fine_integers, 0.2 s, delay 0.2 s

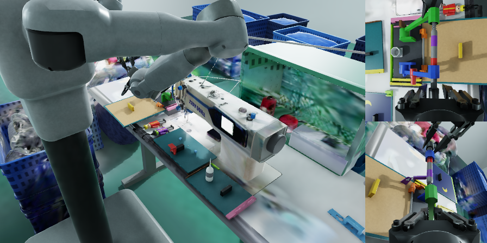R 419 163 150, 50 71 -50, 71 0 71, 12. L 396 323 177, 16 -12 -98, -99 0 -17, 33. Camera -124 -763 711, 50 65 -58, 80 -61 0
41919,16255,15047,15692,22194,15702,1190,39649,32299,17697,-21736,22028,-3193,3294

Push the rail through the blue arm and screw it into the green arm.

41901,16248,15028,15664,22212,15693,478,39917,33230,17790,-22184,22925,-5283,3312
